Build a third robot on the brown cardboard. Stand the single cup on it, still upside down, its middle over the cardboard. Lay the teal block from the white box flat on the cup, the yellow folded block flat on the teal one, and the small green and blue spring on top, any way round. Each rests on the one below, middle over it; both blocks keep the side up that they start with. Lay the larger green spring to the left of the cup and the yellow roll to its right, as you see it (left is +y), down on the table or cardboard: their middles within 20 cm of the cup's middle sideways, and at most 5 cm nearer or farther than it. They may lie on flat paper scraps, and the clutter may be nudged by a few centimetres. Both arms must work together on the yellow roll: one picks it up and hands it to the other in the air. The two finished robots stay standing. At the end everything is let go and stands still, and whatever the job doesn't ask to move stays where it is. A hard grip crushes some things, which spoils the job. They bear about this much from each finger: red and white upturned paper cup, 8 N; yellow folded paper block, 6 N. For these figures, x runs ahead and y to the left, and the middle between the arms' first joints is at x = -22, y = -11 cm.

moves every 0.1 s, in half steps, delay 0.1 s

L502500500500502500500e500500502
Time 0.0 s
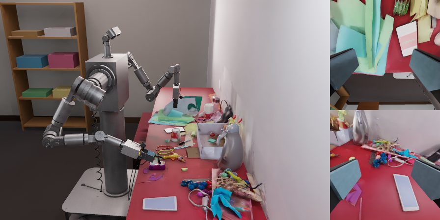C521 R485692577593536490500472404083e355670583 L520694780498600501491500400082e480668788

R496508500 L506506497498506500500e498502504
R496508500 L512510495498516498500e499502506
R498504500 L517514492496524496500e497502510
L521518490494530497500e498500516
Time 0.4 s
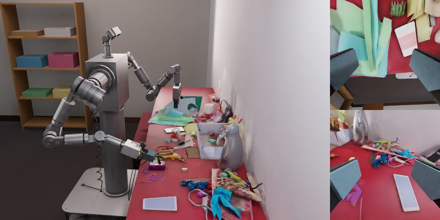C521 R485692577593536490500473404083e355670583 L522695779499600500482500402082e480667789

R498504498 L523520490494534497500e498500518
L527522489493540495500e498498520
L529524487493544495500e498498524
L527528485493548493500e497498526
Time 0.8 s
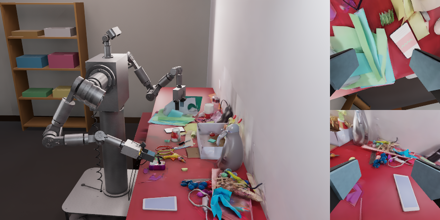C521 R485692577593536490500473404083e355670583 L528699777502600495453496412082e480667793

L528530483491550493500e497498526
L527532485491548493500e497496528
L525532485491548491500e497496528
L525530485491548489500e497494528
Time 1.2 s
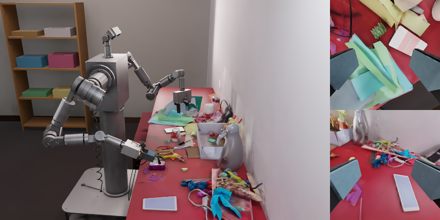C521 R485692577593536490500472404083e355670583 L535705772506599486420496440082e480665799

L523532488493548489500e497494528
L521530490493546489500e497492526
L519530492491542489500e497492526
L518528496493536489500e497494524
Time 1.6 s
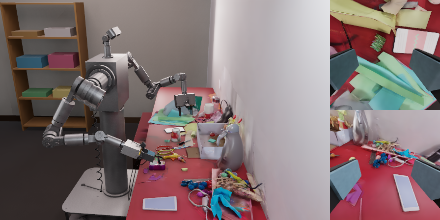C521 R485692577593536490500472404083e355670583 L540710769508597478405501469082e479664805

L516526498493534489500e496494523
L514524499493530489500e496494521
L512520501495524490500e498494518
L510518501497522492500e497494514
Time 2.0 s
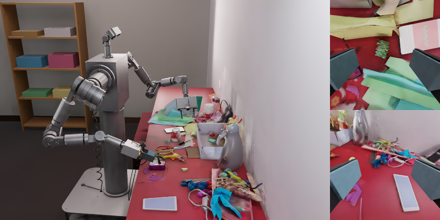C521 R485692577593536490500472404083e355670583 L543716768510595471401510497082e479663810

L510514501497516492500e497496512
L506510501497510494500e497498508
L502506502498506496500e496500504
L502504502e498502502
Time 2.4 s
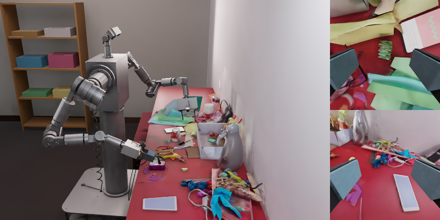C521 R485692577593536490500472404083e355670583 L545717768511594468401514506082e479662812

hold
hold
hold
hold
L499512494500502500465
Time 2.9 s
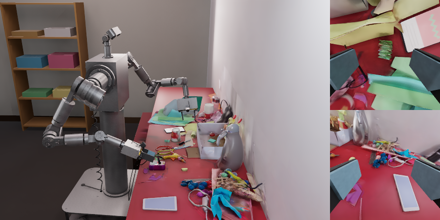C521 R485692577593536490500472404083e355670583 L545718768511594468401514507082e478662812

L497522490500504500465
L499526490500506498478
L501528490502506498494
L501528490502506498500
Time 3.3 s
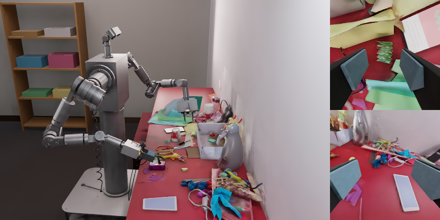C521 R485692577593536490500472404083e355670583 L545722767511594468402515510050e478663811

L501526490500506498500
L501526492
L501526490
L501524492
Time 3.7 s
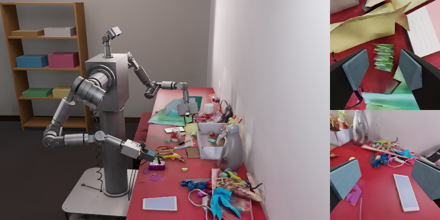C521 R485692577593536490500472404083e355670583 L546727765511594467402517513048e478664809

L501522492
L502512496500500500473
L500504498500500500473
L500500500500500500486
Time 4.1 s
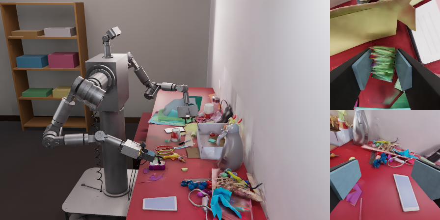C521 R485692577593536490500472404083e355670583 L546731764511594468402516513031e478665807

L500500500500500500494
L500500500500500500495
L500500500500500500495
L500476500500500500505
L498450500
L499432486500490500500
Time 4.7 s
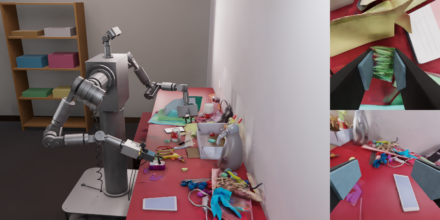C521 R485692577593536490500472404083e355670583 L545726763511594468402516514026e478665807

L499426470498480502500
L497432452496474502500
L498440444496470502500
L496444438496468502500
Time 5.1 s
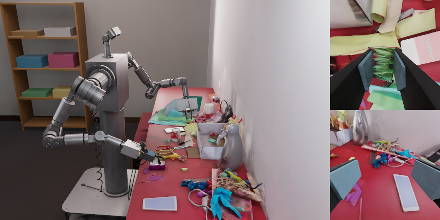C521 R485692577593536490500472404083e355670583 L545714757514594469401514497026e480664805

L495442436496468502500
L495444434496468504500
L497444434496468504500
L498468460496482500500
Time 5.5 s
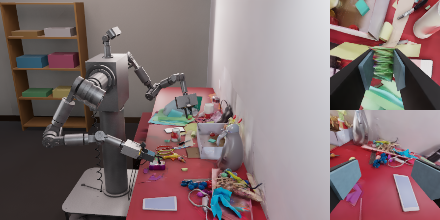C521 R485692577593536490500472404083e355670583 L544702744519594471405511472026e483664795

L501490488
hold
hold
hold
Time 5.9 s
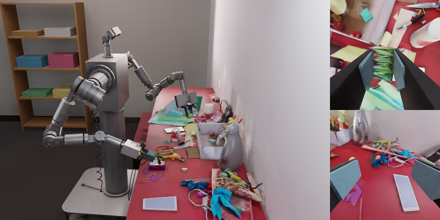C521 R485692577593536490500472404083e355670583 L544699740521593470406511467025e484664790

hold
L500502496500498502500e502500496
L501510486500492504500e503500488
L501520470499484506500e502502480
L501528454499478508500e503502470
L500534444499474508500e504500461
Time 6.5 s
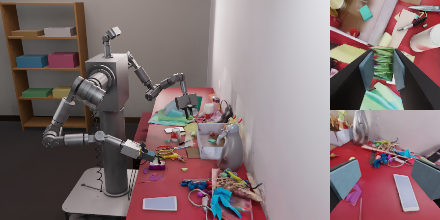C521 R485692577593536490500472404083e355670583 L544702736520594472409507459025e484664788

L499536436499472508500e504500457
L499538430499468508500e503498451
L496538426499466506500e500498446
L494536424500468504500e500496446
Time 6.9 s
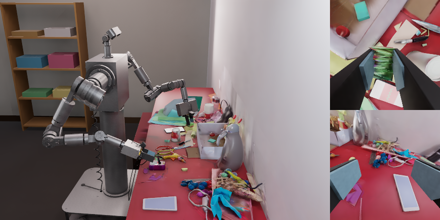C521 R485692577593536490500472404083e355670583 L544710723521595476421502439025e485664779

L494532426500470502500e500494446
L495528428498472500500e499494448
L495522434498474498500e497492452
L494516442498478498500e498492458
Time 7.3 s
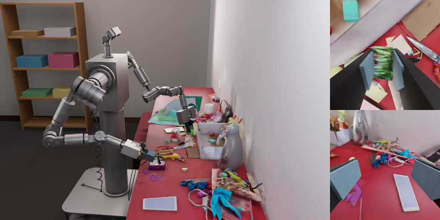C521 R485692577593536490500472404083e355670583 L543717706526595481439500420024e484663767

L495512452498482496500e498492464
L498508466500486496500e497494474
L498504480500492498500e498496484
L499500490e499498494
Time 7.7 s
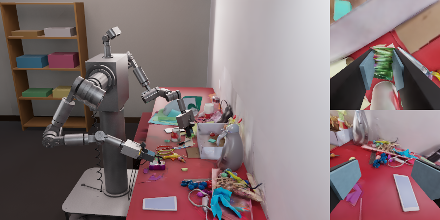C521 R485692577593536490500472404083e355670583 L543719699530594483448501414024e484662761

hold
hold
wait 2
L504508498
L510516495
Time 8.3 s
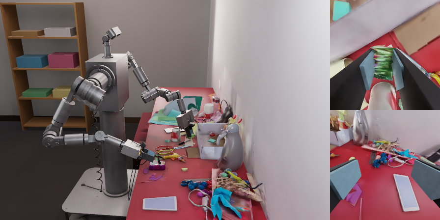C521 R485692577593536490500472404083e355670583 L543720698530594483449500414024e484661760

L511520493
L510522495
L508522497
L506522497
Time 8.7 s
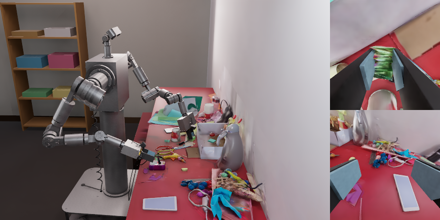C521 R485692577593536490500472404083e355670583 L545724697530594483449500414024e484661759

L504522498
L502522498
L502518500
L500516500
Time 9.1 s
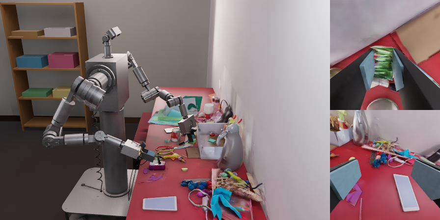C521 R485692577593536490500472404083e355670583 L546728696530594483449501414024e484660757

L500508500500502502521
L500502500500502502521
L500500500500500500510
hold
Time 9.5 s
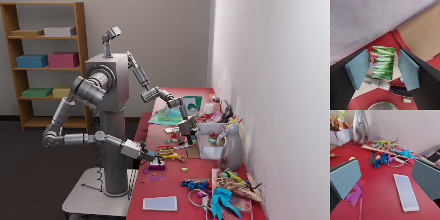C521 R485692577593536490500472404083e355670583 L546730696529594483448500415045e484660757

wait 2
L498476500
L496452502
L488436505498506498500
L481430512496512496500
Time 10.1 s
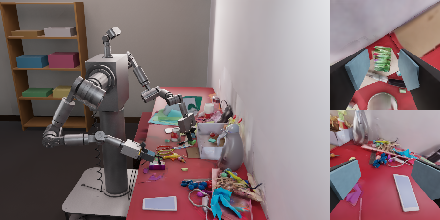C521 R485692577593536490500472404083e355670583 L545723696529594482447500415045e484660759

L470436519493520493500
L462446524493524491500
L457454529493526493500
L455454529493528493500
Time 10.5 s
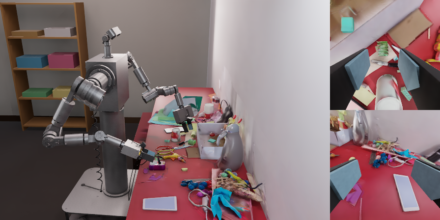C521 R485692577593536490500472404083e355670583 L538709700531591473435500424045e484664769

L476474519495516494500
L495496507e490510503
Le491508493
hold
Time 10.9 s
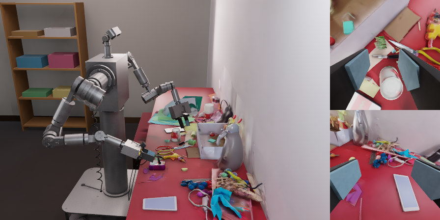C521 R485692577593536490500472404083e355670583 L534705704530590468428500431045e483667776

hold
hold
L491500507e495506507
L470504521500504498500e483518526
L447506536500510496500e469532547
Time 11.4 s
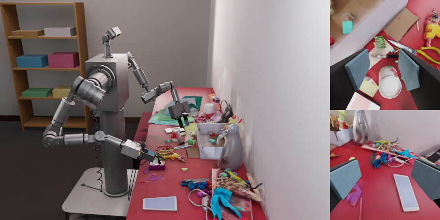C521 R485692577593536490500472404083e355670583 L532705704530590468427500431045e481668777

L430506545498512496500e458536559
L432504543496510496500e458532559
L453504531498506498500e472520539
L479502514e490508515
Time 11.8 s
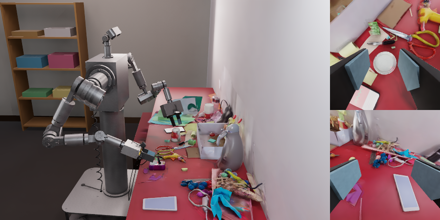C521 R485692577593536490500472404083e355670583 L520706713530588464423500437045e474674787

L496500502
hold
hold
hold
L502512500500500500526
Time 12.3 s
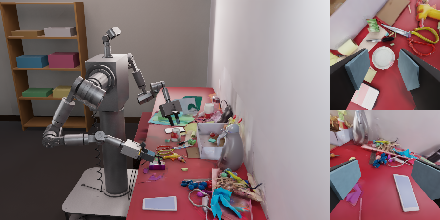C521 R485692577593536490500472404083e355670583 L518706714530588463422501437045e473675789

L506522497500500500526
L504528500500500502513
L502528500e468522483
L502528500e464526478
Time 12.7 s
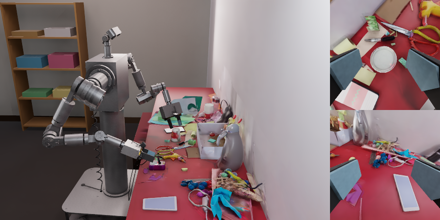C521 R485692577593536490500472404083e355670583 L519710713530588464422501437070e471676789

L498528496
L500528500
L500528502
L500524502e477514490
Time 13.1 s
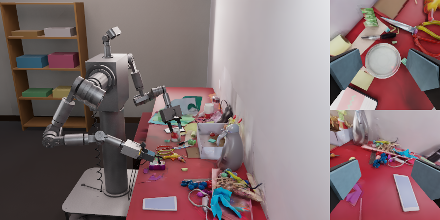C521 R485692577593536490500472404083e355670583 L519716713529588463422500437070e466679787

L498522500e474514487
L498514498500500500486
L500504500500500500486
L500500500500500500493
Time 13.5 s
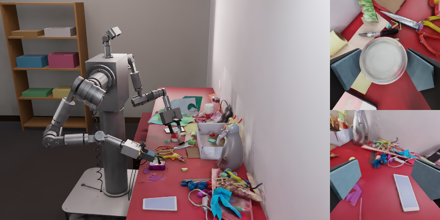C521 R485692577593536490500472404083e355670583 L519719713530588464422500437062e463681786

hold
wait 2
L501478494
L505456489
L517444470498504500500
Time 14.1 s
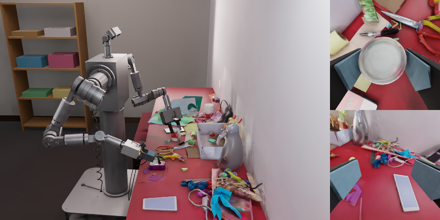C521 R485692577593536490500472404083e355670583 L519717713529589465422501437059e464680784

L523442453498506500500
L529442447500506498500e542470441
L529446447500508498500e540466444
L515468468
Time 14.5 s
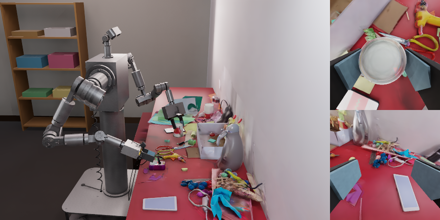C521 R485692577593536490500472404083e355670583 L524704702528588462419500441059e473675775

L505490491
hold
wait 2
L504500496e504498496
L508504479e509490487
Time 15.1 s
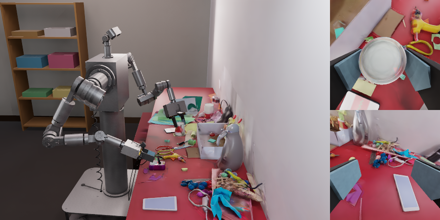C521 R485692577593536490500472404083e355670583 L525703701528588462419500442059e475673772

L514508456500502502500e518482478
L520512440e525472467
L525512431498502502500e528466461
L529514427e530460457
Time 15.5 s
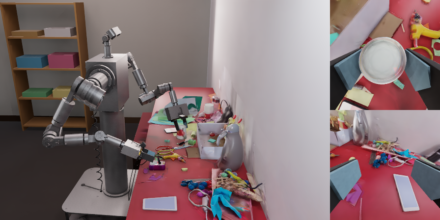C521 R485692577593536490500472404083e355670583 L529706689526589461418499443059e480667766

L531514428e529454453
L533512434e527452453
L534510442502500498500e526452455
L533506452e520454460
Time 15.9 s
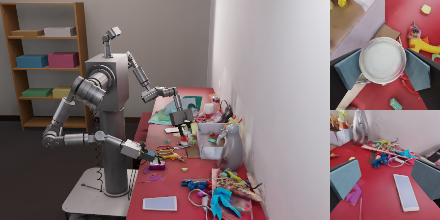C521 R485692577593536490500472404083e355670583 L536709675526589461418499443059e485659757

L529504465502498498500e515460466
L524502475502496496500e512470477
L515500486e507482485
L506498495e501494494
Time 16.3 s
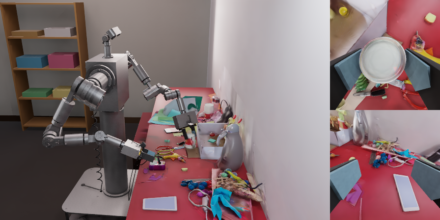C521 R485692577593536490500472404083e355670583 L541710670528588462419501442059e488652751

hold
hold
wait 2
L504508496
L507516491
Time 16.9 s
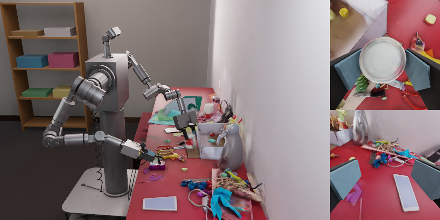C521 R485692577593536490500472404083e355670583 L541710669528588463419501442059e488652750

L507520491
L505522493
L504522496
L502522498
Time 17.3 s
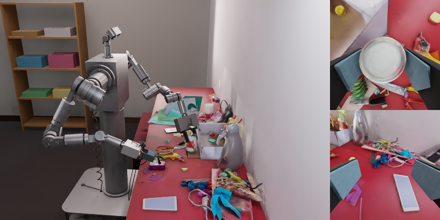C521 R485692577593536490500472404083e355670583 L543715668528588462419501441059e487651748

L500518498
L500516500e489508491
L500508500498500502512e489508493
L498504498498500502512
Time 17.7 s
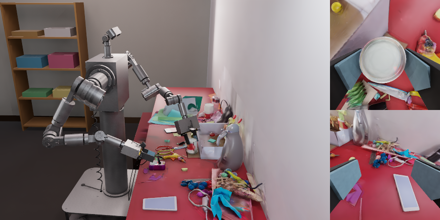C521 R485692577593536490500472404083e355670583 L543717667528588462419501442062e486651746

L500500500500500500506
hold
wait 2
L498470502
L498438504
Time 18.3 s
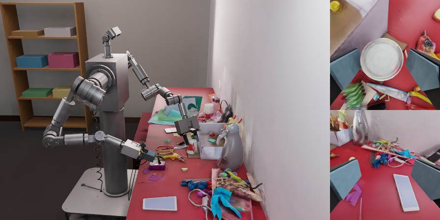C521 R485692577593536490500472404083e355670583 L543716668527588462419500442070e485652747

L496428521498486498500
L492430541498472496500
L488442556500468498500
L486444560498466498500
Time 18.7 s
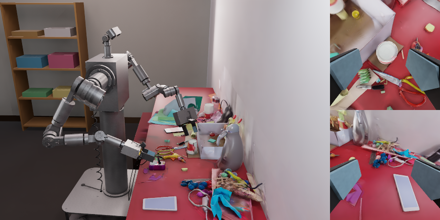C521 R485692577593536490500472404083e355670583 L541702674534588466428501431070e486654751

L491470533498482498500
L497494506
hold
hold
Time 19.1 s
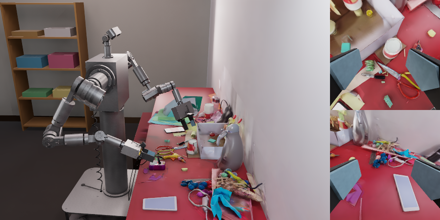C521 R485692577593536490500472404083e355670583 L540696679538587469436501423070e485658755

hold
L508514521500492498500e495512513
L526548576498470496500e481544546
L535584639495450492500e459578587
L525600680495440488500e438590615
L506592690495442486500e424582622
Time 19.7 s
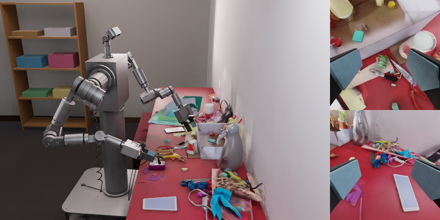C521 R485692577593536490500472404083e355670583 L546708700550584478458501409070e480667767

L489568666497454486500e427560608
L487540608499474490500e449534572
L492516541500490496500e479512528
L497504508
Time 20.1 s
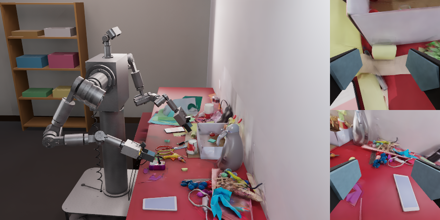C521 R485692577593536490500472404083e355670583 L545720728561579492486501401070e468679785

hold
hold
hold
L508508495
L515516492500496500500
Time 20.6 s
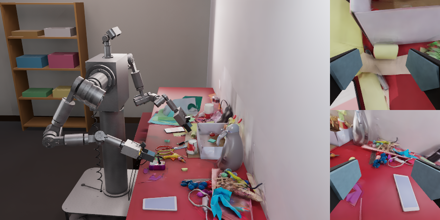C521 R485692577593536490500472404083e355670583 L545720728561579492486500401070e467679785

L512510495e489508471
L512510495500496500500e485510469
L514520495500494502500
L508512497
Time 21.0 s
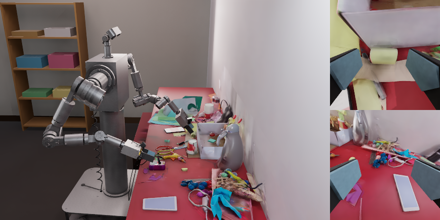C521 R485692577593536490500472404083e355670583 L548723727561579494489501401070e466680781

L510512499
L516520498
L510512501e492504485
L508510501e490504485
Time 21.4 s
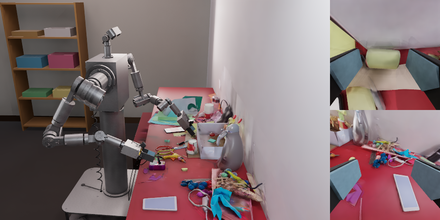C521 R485692577593536490500472404083e355670583 L551726727561579495490501401070e467679779

L510518497
L506512499500498500472
L502502502500498500472
L500500500500500500485
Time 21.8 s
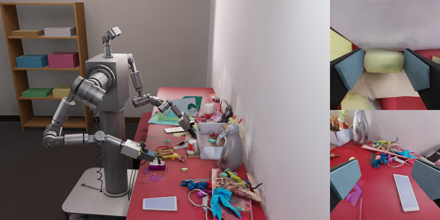C521 R485692577593536490500472404083e355670583 L552728726561579495490501400053e466680777

L500500500500500500495
L500500500500500500495
hold
L486482499500500500506
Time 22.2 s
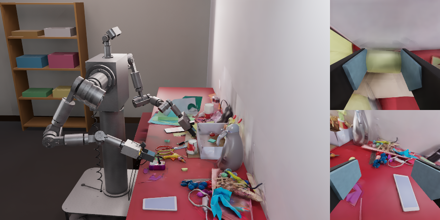C521 R485692577593536490500472404083e355670583 L552728726561579495491501400048e465680777

L472462499
L462448484498510498500
L459442470495518494500
L459440458493526493500
